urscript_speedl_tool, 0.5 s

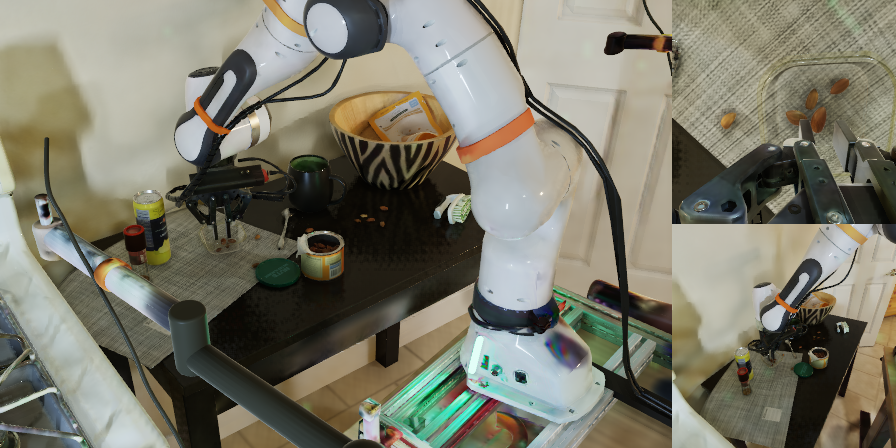R -238 815 1318, 1 100 0, -96 1 -28, 22. Camera 845, 0 52 86, 100 0 0

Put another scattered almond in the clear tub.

speedl(in_tool([0.024, -0.083, -0.095, -0.02, -0.04, -0.09]), a=5)
rq_move(191)
